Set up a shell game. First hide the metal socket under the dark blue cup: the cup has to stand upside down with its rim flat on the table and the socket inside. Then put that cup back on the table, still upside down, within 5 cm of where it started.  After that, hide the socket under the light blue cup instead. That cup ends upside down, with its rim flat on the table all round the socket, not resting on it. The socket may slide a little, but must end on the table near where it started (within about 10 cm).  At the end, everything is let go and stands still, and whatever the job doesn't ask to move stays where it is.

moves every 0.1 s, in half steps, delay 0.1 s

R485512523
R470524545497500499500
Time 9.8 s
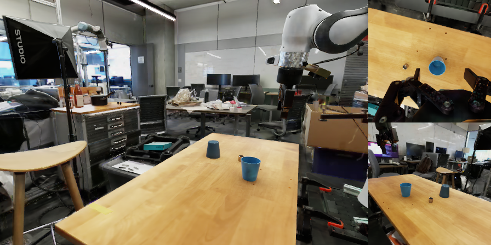C511 R589530426499598518470517406087e694441362

R456534567496500499500
R448538585
R445540595495498498500
R443540595494496496500
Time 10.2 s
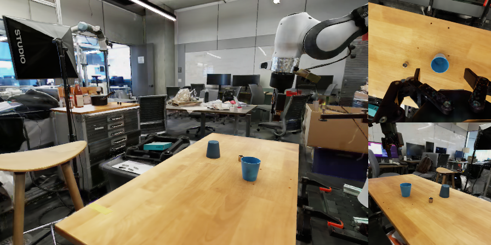C511 R584534433498599516469515406087e686436367

R441540596494496496500
R440540597495496498500
R441538596495496498500
R442540598495496498500
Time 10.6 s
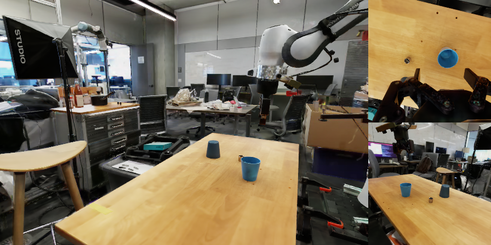C511 R577540444499599513469512406087e671430376

R442540598495496498500
R441540596
R441540594496496499500
R438542593496498499500
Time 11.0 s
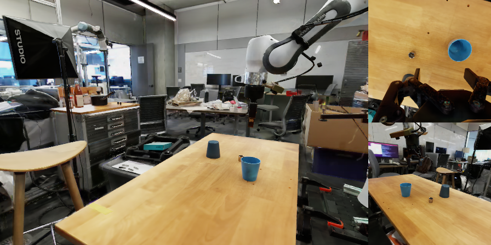C511 R570546456500599511470510405087e658429386

R439540590494498500500
R438542591494498500500
R438542593494496500500
R438542593494496500500
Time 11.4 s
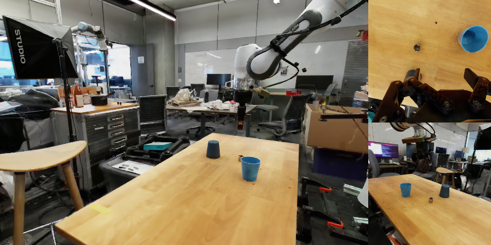C511 R562551467500600508470508405087e645431396

R438542593494498502500
R438544593494498502500
R439542590494498502500
R439542590494496500500
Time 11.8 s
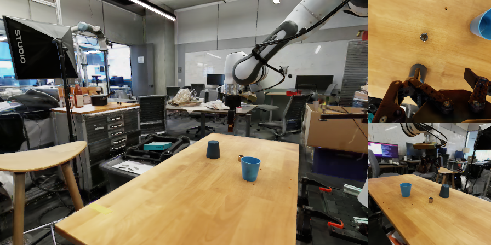C511 R555557478500600506470506405087e633435405

R439542590492496501500
R444540585491496499500
R458530565493498498500
R463524556493498498500
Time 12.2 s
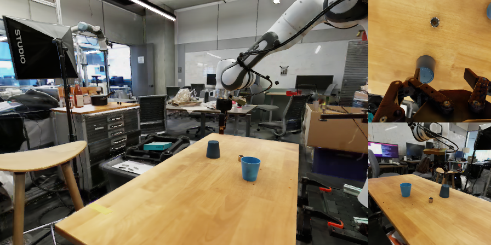C511 R547563490500600504471504404087e624442413

R468520546493498498500
R470514541494496500500
R475512537494496500500
R479512531494498500500
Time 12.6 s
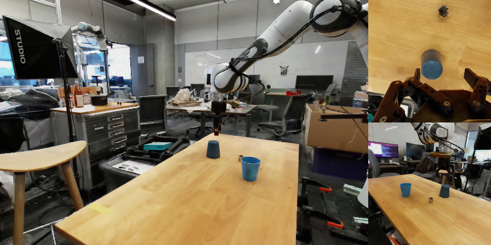C511 R543566496500600503471503404087e619448418

R483510523494498500500
R484508521494498500500
R485508518494498500500
R485506518494498500500
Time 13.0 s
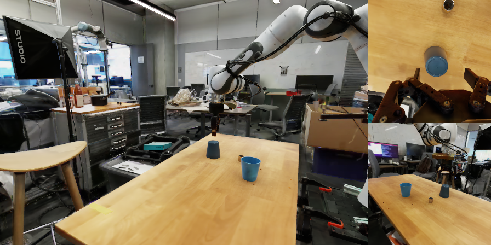C511 R541568500500600503471503404087e616451421

R487506517494496500500
R490504512494496500500
R494502507494498500500
R495500504494498500500
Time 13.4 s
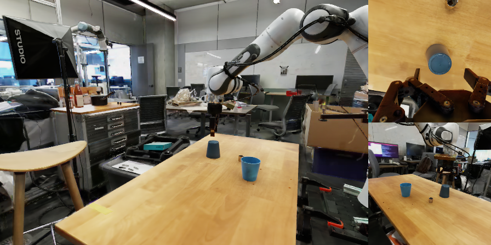C511 R539569502500600502471502404087e615453423

R496498501494498500500
R498498501494498500500
R497498499494498502500
hold
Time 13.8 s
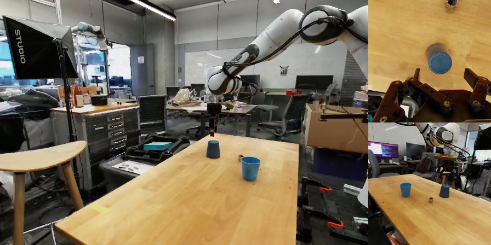C511 R539569502501600501471501404087e614453423

hold
hold
hold
hold
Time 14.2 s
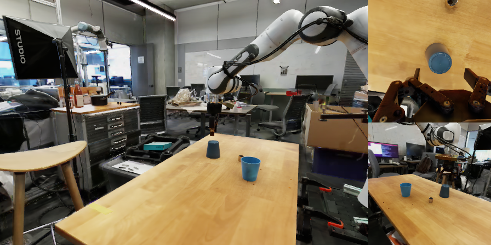C511 R539569502500600500472500404087e615454424

hold
hold
hold
R501526502
R501548504500500500500
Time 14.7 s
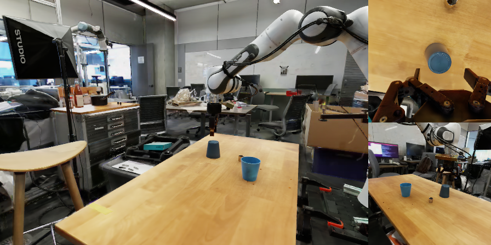C511 R539569502500600500472499404087e614454424

R499564504498498501500
R496552508
R493546511
R490538512
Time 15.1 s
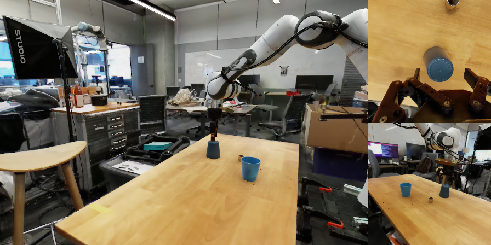C511 R540577501501600497472497404087e613457426

R489532510
R490530508
R490526508
R491524510
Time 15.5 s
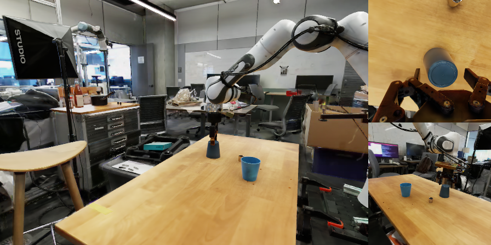C511 R540582501501600497472497404087e611459427

R493522509
R493522509
R493520509
R493514509
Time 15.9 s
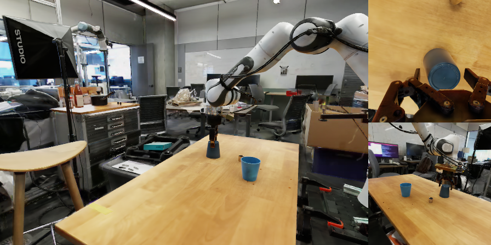C511 R540585501501600497472497404087e611460428

R493508509
R491504510
R491502510
R494502507
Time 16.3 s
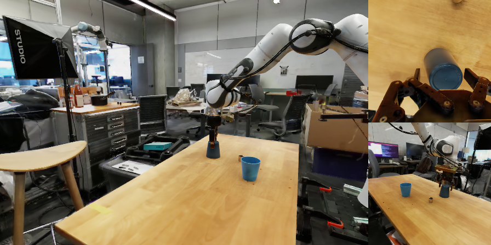C511 R539586502501600497472498404087e610461428

R497502503
hold
hold
hold
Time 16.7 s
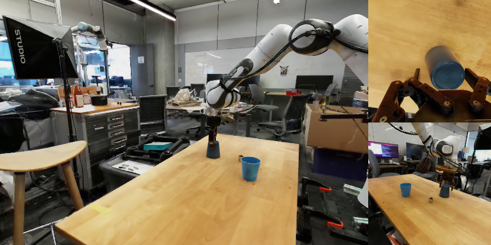C511 R538586503500600499473499404087e610461429

hold
R501500497500500500460
R501500497500500500460
R501500497500500500460
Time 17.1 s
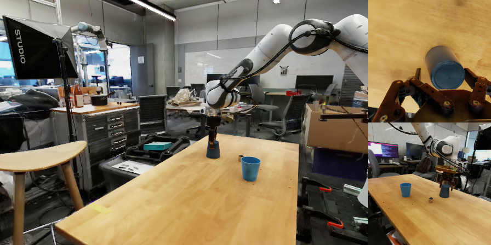C511 R538586503499600499473499404079e610461429

R503500497500500500460
R504500499499500498460
R504500499499500498460
R504500499499500498460
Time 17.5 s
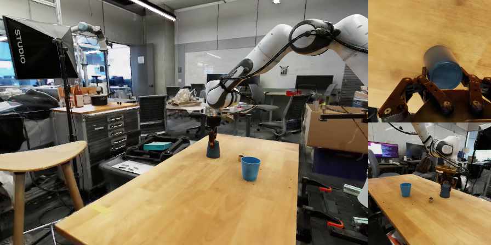C511 R538586503499600499473499404064e610461429

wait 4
R508468497
R511436494
R527416486
R543402478
R568416464
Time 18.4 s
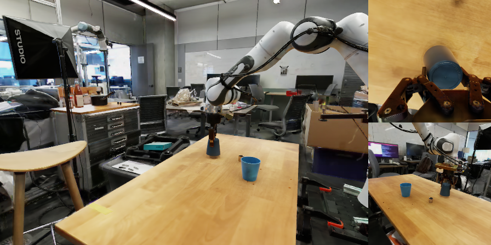C511 R538581502499600498472498404064e612459427

R592436454
R586458456
R591472452
R593480451
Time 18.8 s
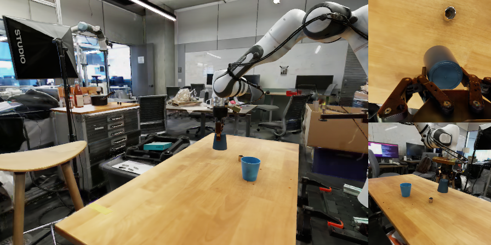C511 R547573498500600497472497404064e618450423

R594484453
R595490452507500502490
R597494452507500502490
R579494460507498502490
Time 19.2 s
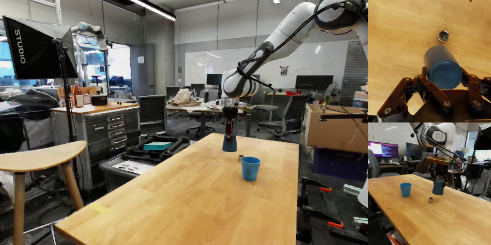C511 R559574491500600496472496404064e624444418

R565508468507498502490
R551518477507498502490
R539522486507498502490
R528524494
